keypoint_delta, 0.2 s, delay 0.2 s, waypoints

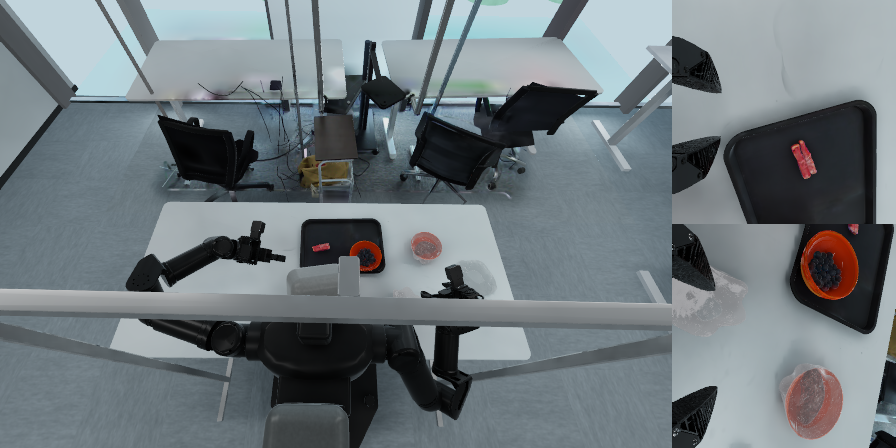R 405 1167 403, -21 83 52, 94 2 35, 92. L -243 1213 552, 39 88 27, 91 -33 -26, 44. Camera 1351, 1 85 52, 100 -1 0

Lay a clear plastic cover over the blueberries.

R537514518513502518520498496 L500499500506496501497500502
